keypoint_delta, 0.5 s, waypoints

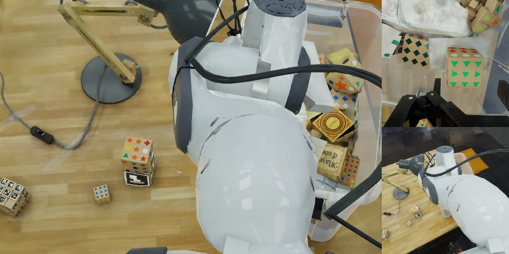R 108 946 507, -2 100 -6, 14 -6 -99, 75. Camera 1237, 0 87 49, 100 0 0

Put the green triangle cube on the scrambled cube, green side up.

R500562499499501503501500495
